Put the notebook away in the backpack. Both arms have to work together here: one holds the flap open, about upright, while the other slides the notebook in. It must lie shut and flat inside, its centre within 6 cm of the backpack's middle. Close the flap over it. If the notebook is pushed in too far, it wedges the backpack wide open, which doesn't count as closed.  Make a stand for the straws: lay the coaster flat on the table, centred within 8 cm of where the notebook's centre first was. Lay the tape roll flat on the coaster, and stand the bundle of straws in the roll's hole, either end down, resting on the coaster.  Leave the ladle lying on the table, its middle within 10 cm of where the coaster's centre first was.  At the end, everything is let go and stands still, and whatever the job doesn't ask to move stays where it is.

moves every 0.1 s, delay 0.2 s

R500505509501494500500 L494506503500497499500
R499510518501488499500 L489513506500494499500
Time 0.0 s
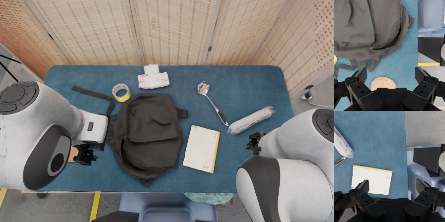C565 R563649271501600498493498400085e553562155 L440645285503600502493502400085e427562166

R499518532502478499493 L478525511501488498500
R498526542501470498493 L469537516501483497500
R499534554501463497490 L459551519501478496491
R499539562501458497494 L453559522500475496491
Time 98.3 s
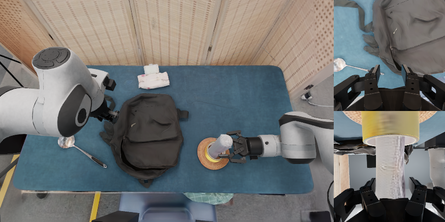C565 R550689293401514499501500400064e589577237 L442651309500600500597500474040e431554194

R528495499500500500509
R537493499
R545488499
R550484499
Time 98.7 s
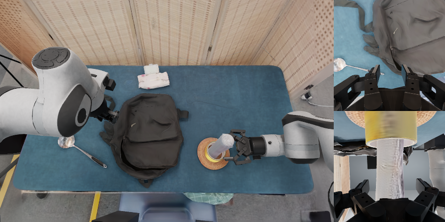C565 R555689293401516499501500400085e590577237 L442651309500600500597500474040e431554194

R550473499
R548464500500500503500
R540460500
R532458499
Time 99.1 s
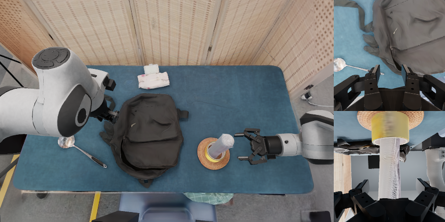C565 R569683293401516500500500400085e593577234 L442651309500600500597500474040e431554194

R523464498
R516469497
R509479496
R504487496
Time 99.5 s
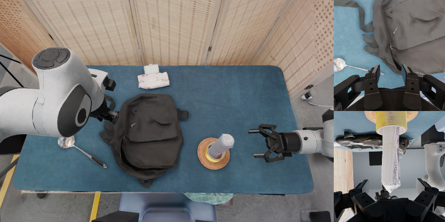C565 R578673294401515500500500400085e594576231 L442651309500600500597500474040e431554194

R502493495
R501495495
R501496496
R501497497
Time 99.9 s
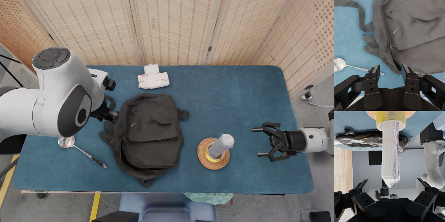C565 R579671294401515500500499400085e594575230 L442651309500600500597500474040e431554194

R500498499
hold
R498499500
hold
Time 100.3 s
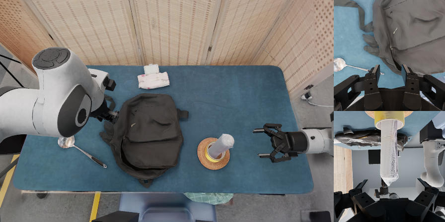C565 R580670293401514500500499400085e594575230 L442651309500600500597500474040e431554194

hold
hold
hold
hold
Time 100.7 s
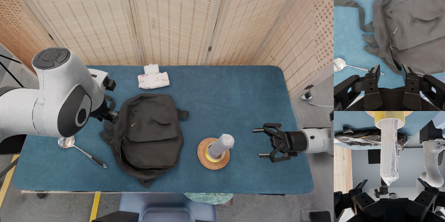C565 R579670293401514499501500400085e594575230 L442651309500600500597500474040e431554194

hold
hold
hold
hold
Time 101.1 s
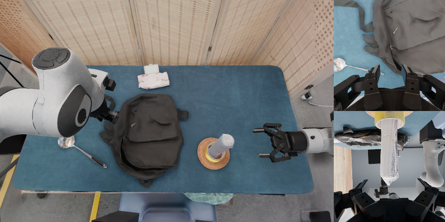C565 R579669293401514499501500400085e594575230 L442651309500600500597500474040e431554194

hold
hold
hold
hold
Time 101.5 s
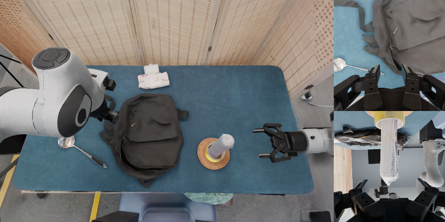C565 R579670293401514499501500400085e594575230 L442651309500600500597500474040e431554194

hold
hold
hold
hold
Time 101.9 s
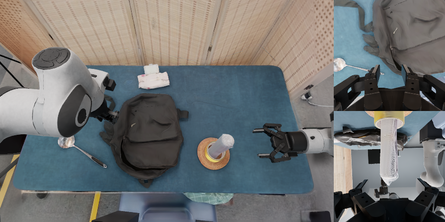C565 R579669293401514499501499400085e594575230 L442651309500600500597500474040e431554194

done
